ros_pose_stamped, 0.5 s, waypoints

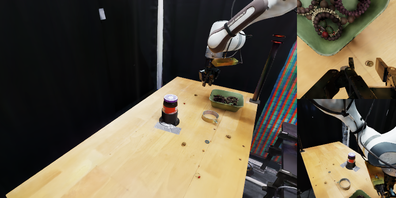R 617 -235 96, 3 1 -100, 54 84 2, 42. Camera 357 658 484, 55 -67 -50, -78 -63 -1
pose: {position: {x: 0.6165, y: -0.2345, z: 0.0959}, orientation: {x: 0.283, y: 0.959, z: 0.008, w: 0.013}}
gripper: {position: 0.0420}

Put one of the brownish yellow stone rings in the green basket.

pose: {position: {x: 0.6672, y: -0.2290, z: 0.0452}, orientation: {x: 0.291, y: 0.957, z: 0.001, w: 0.001}}
gripper: {position: 0.0416}
